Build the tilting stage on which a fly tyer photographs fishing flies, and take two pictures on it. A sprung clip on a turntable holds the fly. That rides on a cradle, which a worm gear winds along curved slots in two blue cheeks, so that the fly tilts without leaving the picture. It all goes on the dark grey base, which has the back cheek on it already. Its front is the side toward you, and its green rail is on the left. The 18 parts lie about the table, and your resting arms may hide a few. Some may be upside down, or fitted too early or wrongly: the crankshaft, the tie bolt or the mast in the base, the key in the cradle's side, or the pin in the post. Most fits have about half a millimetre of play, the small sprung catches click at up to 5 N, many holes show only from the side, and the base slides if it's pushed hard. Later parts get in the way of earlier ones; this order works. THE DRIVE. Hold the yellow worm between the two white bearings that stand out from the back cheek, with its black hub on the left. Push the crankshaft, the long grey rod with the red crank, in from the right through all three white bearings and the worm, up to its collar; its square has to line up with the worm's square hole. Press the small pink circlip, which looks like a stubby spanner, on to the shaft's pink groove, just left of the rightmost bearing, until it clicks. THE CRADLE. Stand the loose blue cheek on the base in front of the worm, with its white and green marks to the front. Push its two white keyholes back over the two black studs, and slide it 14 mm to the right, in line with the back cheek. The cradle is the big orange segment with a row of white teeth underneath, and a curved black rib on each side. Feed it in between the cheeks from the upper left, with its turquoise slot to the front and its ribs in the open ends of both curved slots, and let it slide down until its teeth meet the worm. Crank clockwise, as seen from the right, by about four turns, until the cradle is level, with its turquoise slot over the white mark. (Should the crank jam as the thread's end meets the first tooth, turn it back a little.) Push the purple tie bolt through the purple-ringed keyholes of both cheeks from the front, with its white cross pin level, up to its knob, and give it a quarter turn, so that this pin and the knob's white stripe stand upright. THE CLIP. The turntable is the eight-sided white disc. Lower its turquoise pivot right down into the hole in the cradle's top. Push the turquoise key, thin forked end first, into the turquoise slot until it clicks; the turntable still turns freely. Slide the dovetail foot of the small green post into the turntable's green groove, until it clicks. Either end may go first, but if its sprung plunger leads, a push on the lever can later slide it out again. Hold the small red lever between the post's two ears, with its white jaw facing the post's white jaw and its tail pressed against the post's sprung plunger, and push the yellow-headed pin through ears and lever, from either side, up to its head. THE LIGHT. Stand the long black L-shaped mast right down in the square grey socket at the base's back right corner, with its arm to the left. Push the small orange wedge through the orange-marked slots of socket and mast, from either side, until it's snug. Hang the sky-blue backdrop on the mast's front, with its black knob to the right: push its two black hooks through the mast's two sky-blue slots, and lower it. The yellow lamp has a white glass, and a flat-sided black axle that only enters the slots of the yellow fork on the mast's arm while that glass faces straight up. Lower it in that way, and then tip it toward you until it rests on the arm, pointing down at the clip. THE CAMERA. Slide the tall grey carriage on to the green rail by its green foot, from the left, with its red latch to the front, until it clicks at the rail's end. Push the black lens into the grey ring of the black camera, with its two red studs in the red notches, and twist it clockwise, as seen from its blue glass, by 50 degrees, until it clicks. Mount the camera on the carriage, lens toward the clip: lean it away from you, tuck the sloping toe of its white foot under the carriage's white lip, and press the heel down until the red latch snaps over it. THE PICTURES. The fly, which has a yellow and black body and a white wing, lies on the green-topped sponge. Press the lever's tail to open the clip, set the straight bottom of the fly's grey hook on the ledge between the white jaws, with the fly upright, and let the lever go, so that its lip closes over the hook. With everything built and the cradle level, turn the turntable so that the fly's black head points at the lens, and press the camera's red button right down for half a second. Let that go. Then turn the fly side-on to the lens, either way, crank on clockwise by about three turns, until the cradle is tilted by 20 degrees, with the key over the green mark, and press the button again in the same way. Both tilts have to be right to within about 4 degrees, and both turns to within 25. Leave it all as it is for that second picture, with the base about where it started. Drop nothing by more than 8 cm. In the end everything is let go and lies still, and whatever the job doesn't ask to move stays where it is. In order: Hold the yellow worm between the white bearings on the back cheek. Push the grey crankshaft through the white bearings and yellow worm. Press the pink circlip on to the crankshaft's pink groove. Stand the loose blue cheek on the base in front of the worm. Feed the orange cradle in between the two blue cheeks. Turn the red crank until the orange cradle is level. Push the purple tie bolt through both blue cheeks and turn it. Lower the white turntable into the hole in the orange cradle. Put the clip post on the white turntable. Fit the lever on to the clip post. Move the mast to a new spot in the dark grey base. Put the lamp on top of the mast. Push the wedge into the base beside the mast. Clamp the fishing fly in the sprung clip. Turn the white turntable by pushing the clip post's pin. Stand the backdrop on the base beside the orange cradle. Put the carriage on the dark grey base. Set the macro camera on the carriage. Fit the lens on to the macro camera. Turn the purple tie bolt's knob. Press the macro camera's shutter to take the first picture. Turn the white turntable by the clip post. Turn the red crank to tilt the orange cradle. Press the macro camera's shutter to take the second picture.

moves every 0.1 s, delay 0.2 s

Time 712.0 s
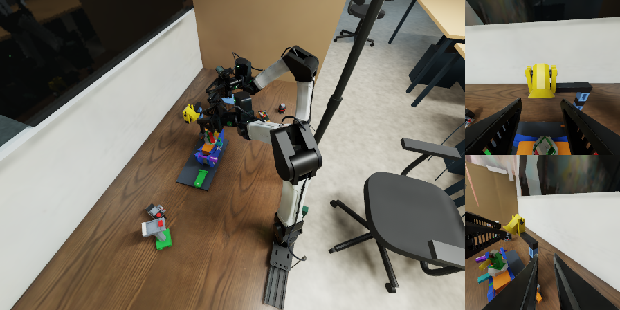C551 R473632440414502448448491585023 L471631403405515526527505596057

L508501496
L508502497
L509501497
L509500497
L509499496
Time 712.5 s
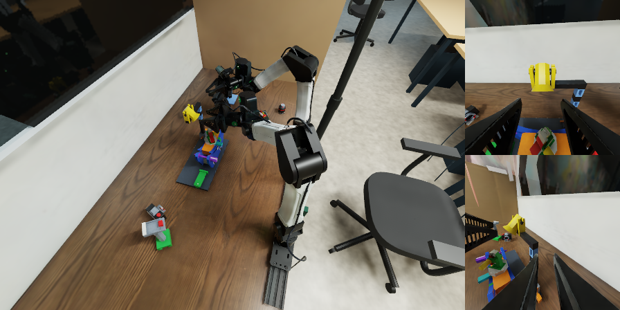C551 R473632440414502448448491585023 L475630402405515526527504596057

L508501497
L505502498
L503503499
L502503499
L502503499
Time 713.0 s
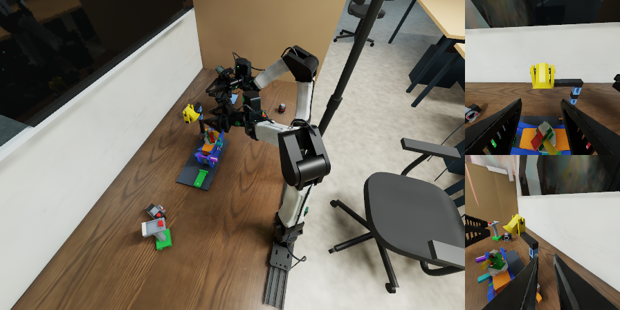C551 R473632440414502448448491585023 L477629401404515526526504596057

L502503500
L501503500
L501502500
L501502500
hold
hold
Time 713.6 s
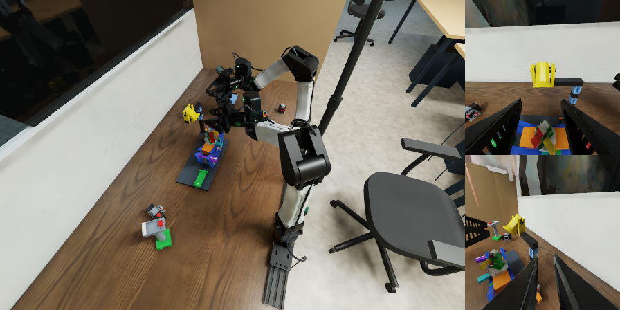C551 R473632440414502448448491585023 L477630401404515525526503596057

hold
hold
R506503501497502497500 L498505497503503499500
R512507501494504494500 L497509495505506497500
R519511502490508490500 L498513494510511494495
R523509505487511487500 L497514495513514492495
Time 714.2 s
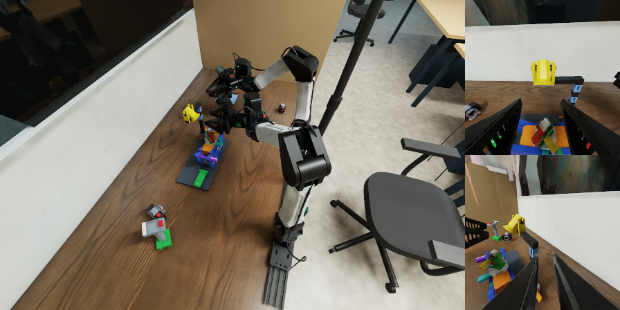C551 R474634440414504448448494585023 L478632400405516527528503596057

R523506508486514486500 L499517492515516489495
R522507509486515486500 L503520492516518488495
R521508509486516486500 L511523490517520487495
R521510509486517486500 L516525489517520487495
R520509509487517486500 L520528488515520486495
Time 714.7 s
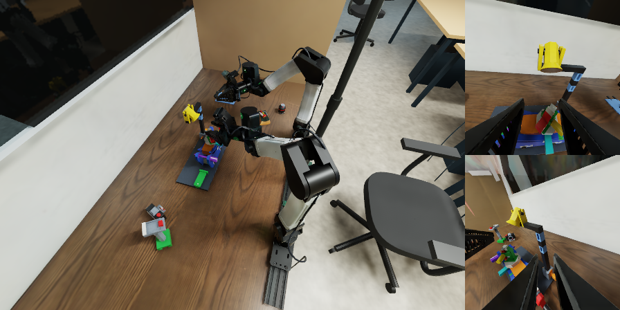C551 R483639440410514459462518591023 L479640393413521545542482589049

R519509510487518486500 L521530488514519486495
R514505510491514490500 L516521493511515489495
R515506510491515490500 L513519499510514490495
R518510509490516488500 L510518502510514491495
R522512507489518486500 L504519506508512492495
